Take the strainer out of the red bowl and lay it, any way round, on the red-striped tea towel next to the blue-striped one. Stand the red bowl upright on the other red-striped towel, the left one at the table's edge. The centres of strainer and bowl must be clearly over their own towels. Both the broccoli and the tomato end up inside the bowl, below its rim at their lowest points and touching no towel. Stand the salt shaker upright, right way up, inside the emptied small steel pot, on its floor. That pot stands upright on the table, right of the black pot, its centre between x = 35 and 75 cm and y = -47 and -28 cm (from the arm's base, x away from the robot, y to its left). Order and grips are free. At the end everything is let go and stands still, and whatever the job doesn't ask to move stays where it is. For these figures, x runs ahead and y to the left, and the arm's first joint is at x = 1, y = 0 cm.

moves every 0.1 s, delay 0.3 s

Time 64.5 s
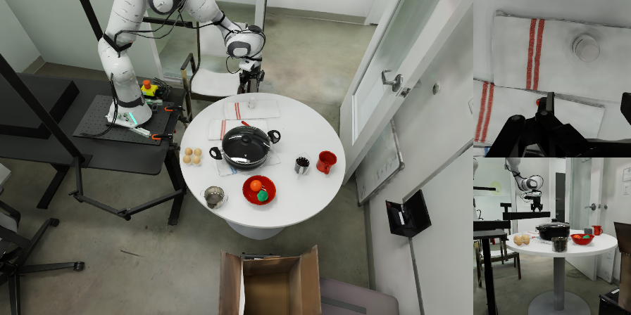C555 R523749541499600502598501520065e429616520

R509508510
R508508510
R508508509
R508507507
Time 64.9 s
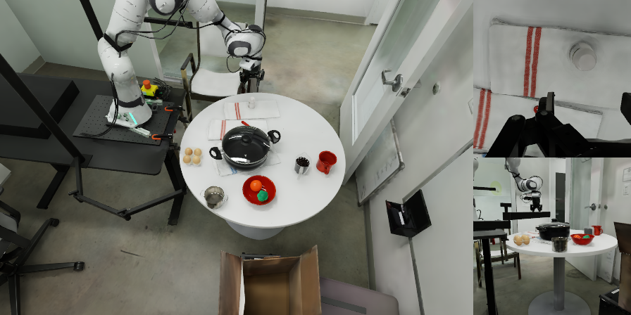C555 R524751545499600502598501520065e429618522

R507506505
R507506503
R507505502
R507505502
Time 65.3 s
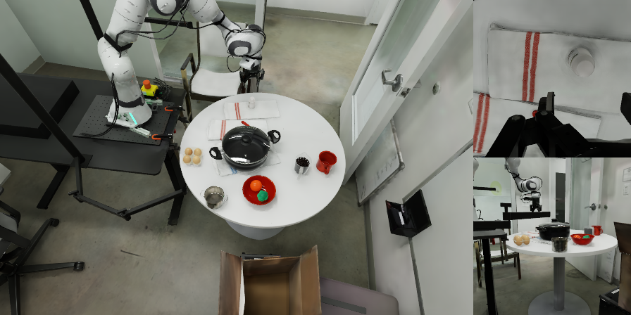C555 R524751547499600502598500520065e430618523

R507505502
R506505502
R505504501
R503502500
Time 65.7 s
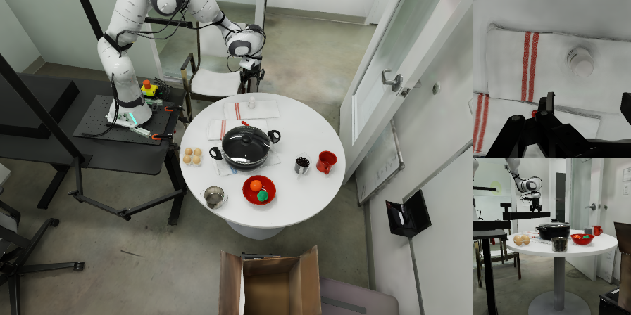C555 R524752547500600501598500520065e430619523

hold
hold
hold
hold
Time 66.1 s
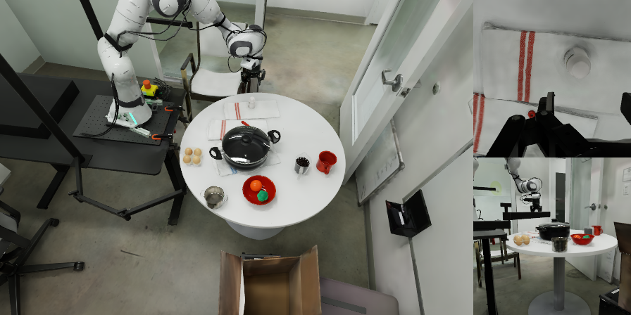C555 R526753547500600499598500520065e431620524

hold
hold
hold
R498499500
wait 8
R500513501
R502528502
R505542503
R507552503
R509549504
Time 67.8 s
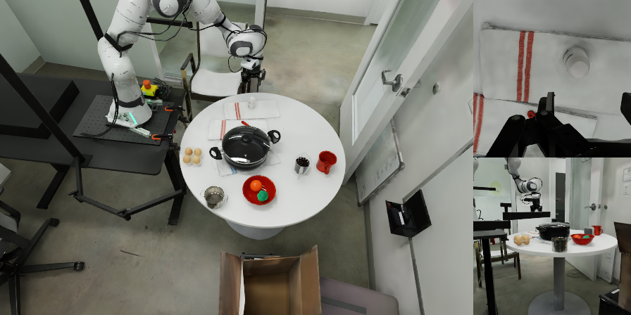C555 R526754547500600500598500520065e432621524

R512544505
R513537505
R513526505
R512523505
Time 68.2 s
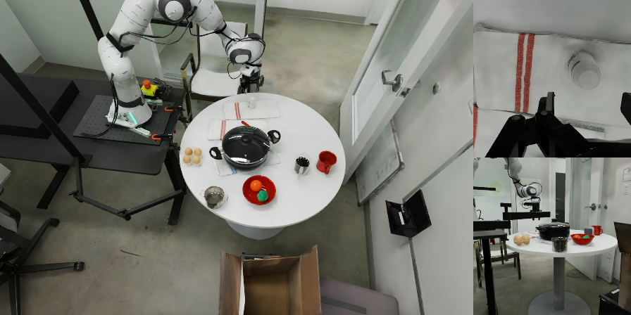C555 R525765547500600499598501520065e435626525

R510522505
R509522505
R508519504
R507518504
